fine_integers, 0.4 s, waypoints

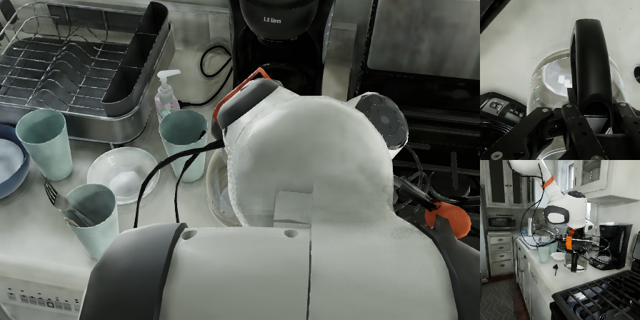R 517 -236 130, 45 14 -88, -28 96 0, 29. Camera 3 9 906, 60 -21 -77, -35 -94 -2
51735,-23644,12987,-3810,26307,1010,2910

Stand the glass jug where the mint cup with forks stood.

51433,-23162,12043,-3866,26260,1005,0
